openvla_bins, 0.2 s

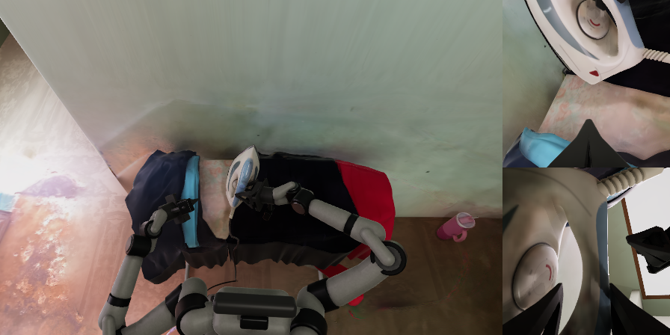R -38 86 1079, -89 -8 46, -40 62 -68, 37. L -197 116 1084, 70 -29 65, 36 93 2, 0. Camera 1146, 3 -52 -85

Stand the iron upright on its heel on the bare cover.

114 133 134 151 133 114 0 128 128 128 128 128 128 0
